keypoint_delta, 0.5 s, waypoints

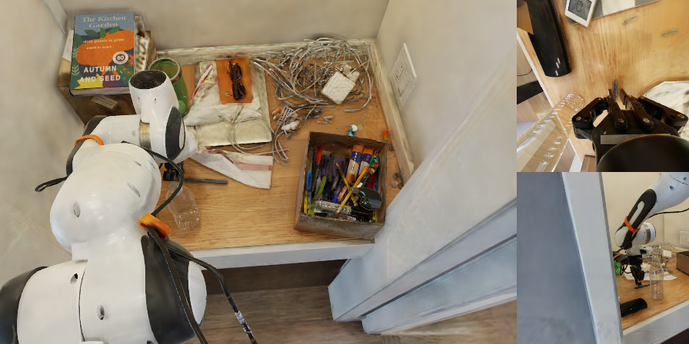R -212 911 460, 0 100 -9, 9 9 99, 23. Camera 943, 0 89 46, 100 0 0

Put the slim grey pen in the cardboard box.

R499517500501500504500499495
